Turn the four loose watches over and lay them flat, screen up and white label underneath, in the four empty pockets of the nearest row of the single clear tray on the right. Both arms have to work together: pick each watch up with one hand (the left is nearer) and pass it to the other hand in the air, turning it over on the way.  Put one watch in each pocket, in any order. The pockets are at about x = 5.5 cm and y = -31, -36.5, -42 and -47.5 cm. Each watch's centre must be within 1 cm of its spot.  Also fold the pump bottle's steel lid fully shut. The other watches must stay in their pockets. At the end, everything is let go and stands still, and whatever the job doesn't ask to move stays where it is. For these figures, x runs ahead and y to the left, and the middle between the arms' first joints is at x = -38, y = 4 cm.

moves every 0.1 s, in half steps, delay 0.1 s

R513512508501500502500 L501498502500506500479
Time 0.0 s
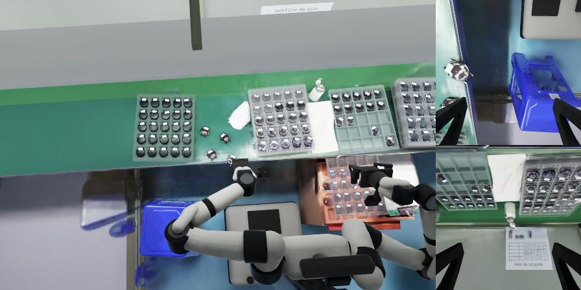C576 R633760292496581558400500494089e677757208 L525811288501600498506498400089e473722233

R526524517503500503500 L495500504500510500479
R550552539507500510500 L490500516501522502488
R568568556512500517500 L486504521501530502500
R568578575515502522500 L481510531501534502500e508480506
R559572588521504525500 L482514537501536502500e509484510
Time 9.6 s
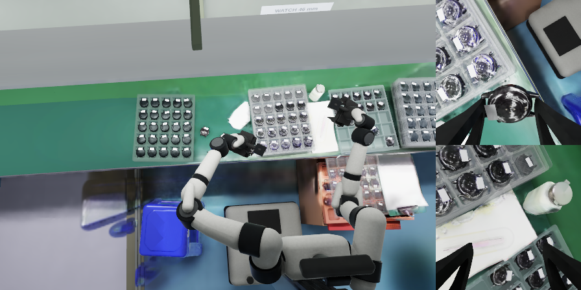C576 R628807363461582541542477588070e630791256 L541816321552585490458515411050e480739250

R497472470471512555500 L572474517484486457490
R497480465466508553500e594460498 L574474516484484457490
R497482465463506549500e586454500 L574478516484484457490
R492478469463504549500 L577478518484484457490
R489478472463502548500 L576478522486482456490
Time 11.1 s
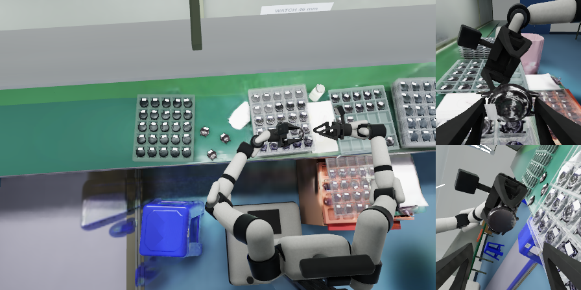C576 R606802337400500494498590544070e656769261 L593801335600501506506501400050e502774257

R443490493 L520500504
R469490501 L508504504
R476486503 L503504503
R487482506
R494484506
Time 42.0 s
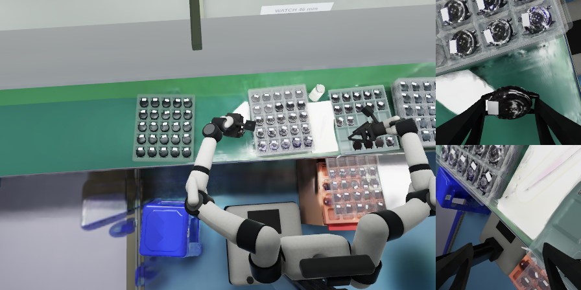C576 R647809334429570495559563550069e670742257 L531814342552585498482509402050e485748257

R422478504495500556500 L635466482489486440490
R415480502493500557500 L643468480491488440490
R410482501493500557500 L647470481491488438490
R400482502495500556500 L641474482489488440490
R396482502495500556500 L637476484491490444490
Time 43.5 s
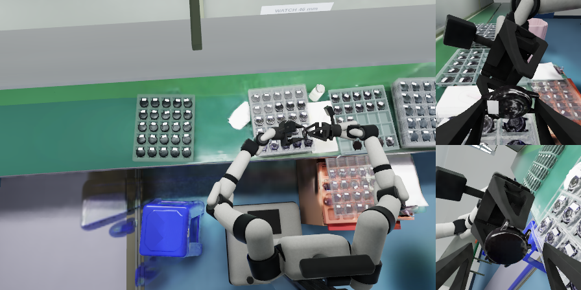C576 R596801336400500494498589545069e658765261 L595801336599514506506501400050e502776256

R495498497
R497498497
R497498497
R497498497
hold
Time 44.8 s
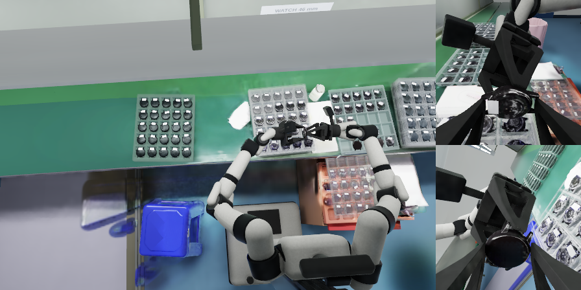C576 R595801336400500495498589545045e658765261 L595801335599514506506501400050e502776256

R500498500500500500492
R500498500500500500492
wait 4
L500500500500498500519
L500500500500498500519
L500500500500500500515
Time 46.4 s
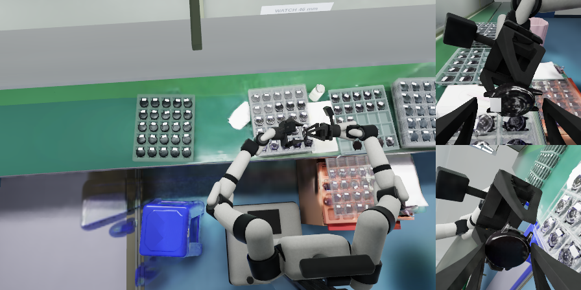C576 R596800335400499494497590544045e659764261 L595801335599514506506500400067e501775255

R625510504504500467490 L425490496
R637512503506500446490 L420488498
R624514501507500435490 L427496496
R601518495507498429490 L446496494
R592524494507498429490 L455494496
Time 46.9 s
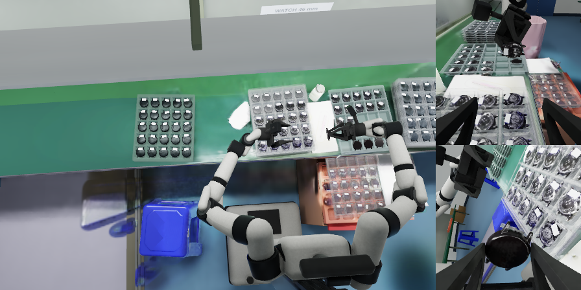C576 R624805335407537495530583547045e666752259 L579800335599515506506501400067e493772251

R583526490507498429490 L472494496
R579530490505500429490 L480496498
R574532489505500429490 L491498497
R571536492507500429490 L495498497
R558540492506498433490 L497496499
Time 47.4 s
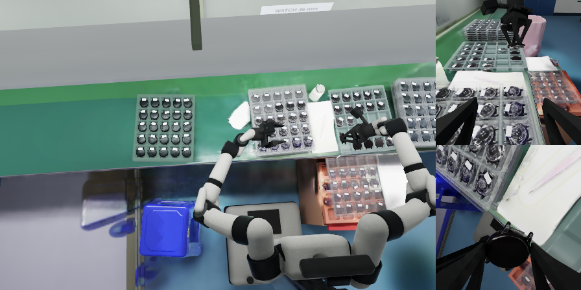C576 R643813333446584496572549550045e670742257 L573799334599515506506500400067e491771250

R554544491507498435490 L500496500
R542546493505498442490 L498496501
R528546495503498451490
R513554494502498468490
R507554496502498480490
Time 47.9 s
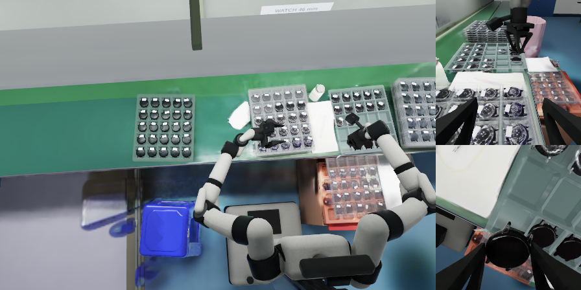C576 R655823331493600500586506551045e669744258 L573799334599515506506501400067e490771250

R507540496501500489490
R504526499
R504512501
R505504503
R503500503
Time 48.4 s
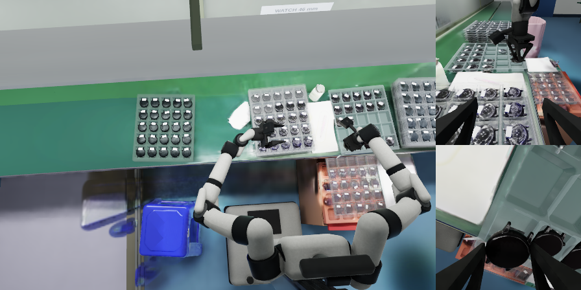C576 R655831329499600500586501552045e667749258 L573799334599514506506501400067e491771250

R503500503
R504500505
R503500503
hold
hold
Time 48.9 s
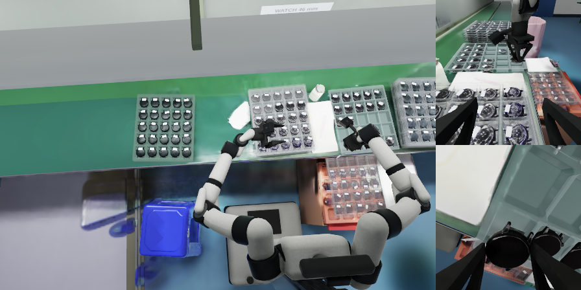C576 R655831330500600500586500552045e667750258 L573799334599514506506501400067e491771250

hold
R502508499
R502514499
R501524497
R499528498
R500522500
R498514501
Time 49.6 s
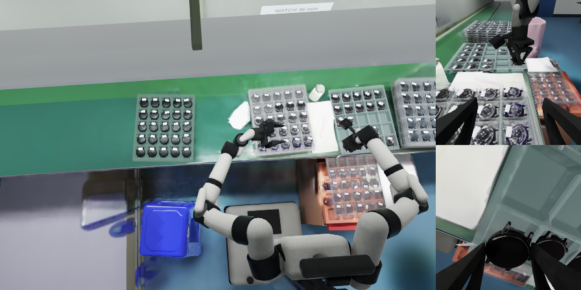C576 R656835329500600500586500552045e666751258 L573799334599514506506501400067e491771250

R499506503e497492505
Re497490505
hold
hold
hold
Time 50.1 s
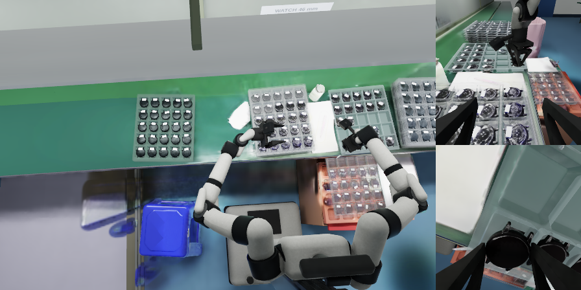C576 R656836330501600500586499551045e666751259 L573799334599514506506501400067e491771250

hold
hold
hold
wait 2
R499500498500498500527
R500500500500500500527
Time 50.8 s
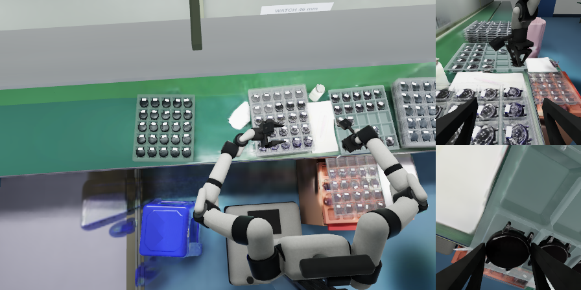C576 R656837330500600500586500552047e666751259 L573799334599514506506501400067e491771250

R498500501498500501520
hold
hold
R497502497
hold
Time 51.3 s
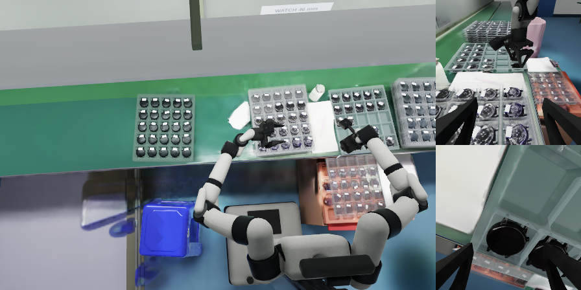C576 R656836330500600500586500552069e666750259 L573799334599514506506501400067e491771250

R499488498
R498472501
R483442499
R473416500
R456416501
R449428504
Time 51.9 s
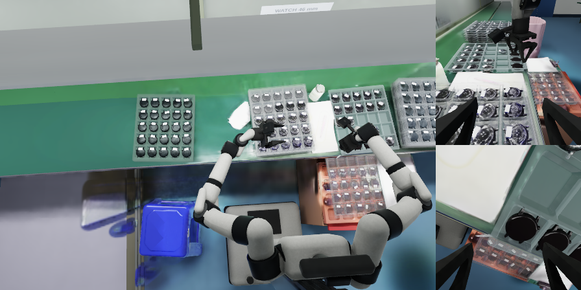C576 R650826329499600498585502552069e667747260 L573799334599514506506501400067e491771250

R456454501
R466472500e496486508
R484486501e497484505
R499490504
R506496506
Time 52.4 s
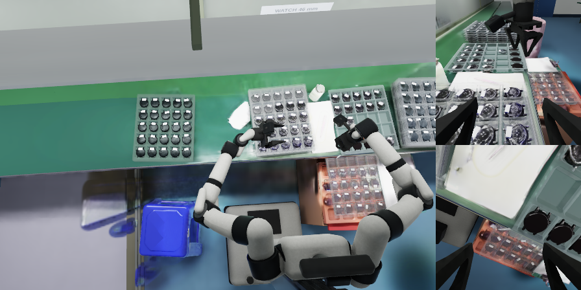C576 R643817328500600498585501552069e666744261 L573799334599514506506501400067e491771250

R505498503
R505498503
R504496505
R501498504
hold
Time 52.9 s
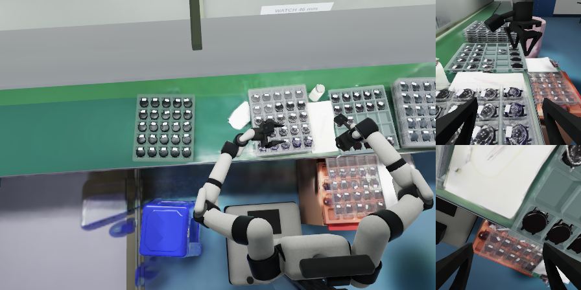C576 R643817328500600499585501552069e666744261 L573799334599514506506501400067e491771250

hold
hold
hold
hold
hold
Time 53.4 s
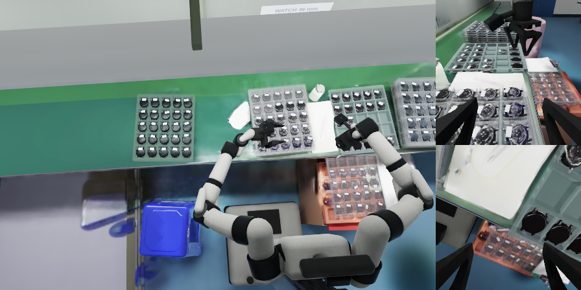C576 R643817329500600499585501552069e666744261 L573799334599514506506501400067e491771250

hold
hold
hold
hold
hold
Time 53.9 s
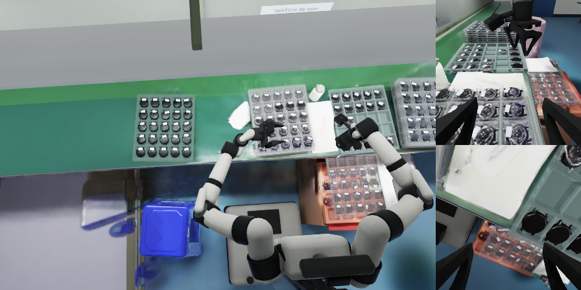C576 R643817329500600499585501552069e666744261 L573799334599514506506501400067e491771250

done
